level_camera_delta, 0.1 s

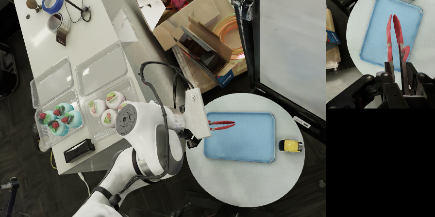R -172 746 86, 24 97 4, 20 -1 -98, 28. Camera 717, -37 91 19, 93 38 0

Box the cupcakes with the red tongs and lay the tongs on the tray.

R524530489502496493483
